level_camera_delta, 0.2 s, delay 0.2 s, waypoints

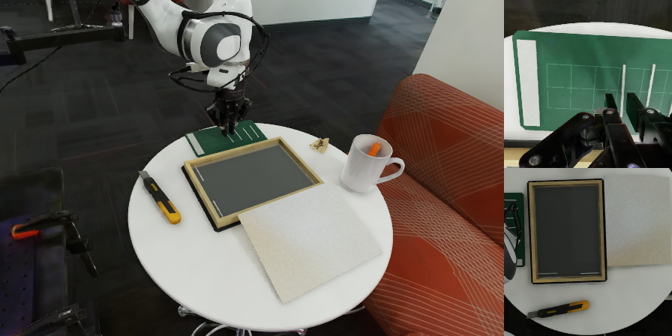R -21 522 722, 0 100 -1, 86 1 51, 18. Camera 551, 6 67 74, 100 -9 0

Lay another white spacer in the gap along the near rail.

R504514506500499501499
